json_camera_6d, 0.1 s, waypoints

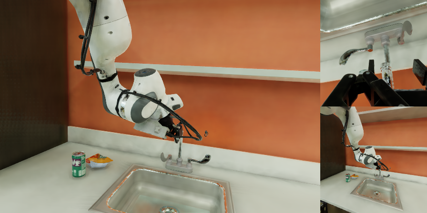R 45 139 799, 27 73 63, -83 -15 54, 58. Camera 459, 6 -99 -16
{"arm": {"position": [0.045, 0.139, 0.799], "rotation": [-0.487, 0.666, -0.564, -0.830, -0.151, 0.537], "gripper": 0.058}}

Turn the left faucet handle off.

{"arm": {"position": [0.014, 0.176, 0.821], "rotation": [-0.613, 0.611, -0.501, -0.750, -0.251, 0.611], "gripper": 0.058}}
